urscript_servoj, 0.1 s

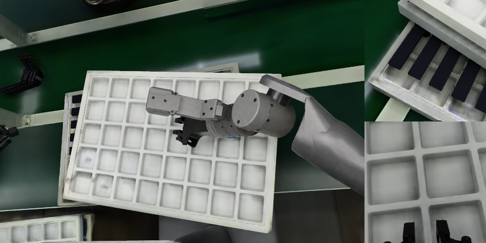R joints 21 61 -53 -122 31 32 27, 300 -46 138, 18 70 -69, 97 -23 2, 19. L joints 46 64 -33 -96 -36 3 -64, 331 374 159, 42 -68 -61, -85 -53 0, 0. Camera 126 -213 755, 28 24 -93, -4 -96 -26
servoj([0.3609, 1.0560, -0.9216, -2.1307, 0.5397, 0.5599, 0.4746]) # right
rq_move(187) # right
servoj([0.7992, 1.1097, -0.5764, -1.6671, -0.6264, 0.0591, -1.1230]) # left
rq_move(255) # left

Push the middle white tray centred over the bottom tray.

servoj([0.2732, 1.1821, -0.8693, -2.1946, 0.6126, 0.4915, 0.4061]) # right
rq_move(183) # right
servoj([0.8250, 1.1287, -0.5817, -1.6641, -0.6385, 0.0487, -1.1138]) # left
